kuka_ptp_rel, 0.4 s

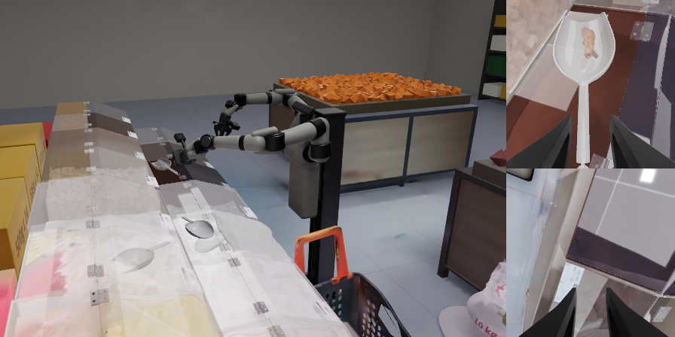R joints -117 97 -96 -109 11 -19 -73, 353 -332 120, 28 14 -95, 89 34 31, 25. L joints -86 16 -69 -66 67 22 -32, 627 -123 97, 32 -76 -56, -94 -33 -9, 32. Torso joints 499. Base. Camera 963 1830 778, -32 -88 -34, -94 34 0

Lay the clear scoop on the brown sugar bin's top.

R: GRIP(25.6)
L: PTP_REL {A1 -3.97, A2 11.42, A3 -2.94, A4 -14.19, A5 5.99, A6 0.46, A7 2.83}
L: GRIP(34.0)
